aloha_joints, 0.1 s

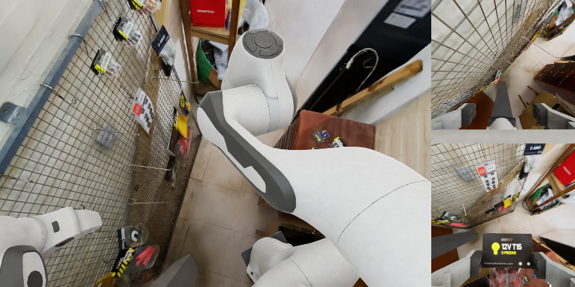R joints 3 -18 -11 -141 2 131 10, 459 -286 530, 15 7 -99, 45 -89 1, 57. L joints 1 -38 -1 -160 -1 119 44, 319 231 492, -5 -1 -100, 4 -100 1, 78. Camera 201 -113 1108, 29 -14 -95, -44 -90 0
[0.016, -0.655, -0.013, -2.787, -0.019, 2.085, 0.767, 1.00, 0.050, -0.322, -0.192, -2.469, 0.034, 2.293, 0.168, 0.74]

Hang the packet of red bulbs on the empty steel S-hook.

[0.016, -0.655, -0.013, -2.787, -0.019, 2.085, 0.767, 1.00, 0.098, -0.333, -0.159, -2.441, 0.068, 2.272, 0.169, 0.71]
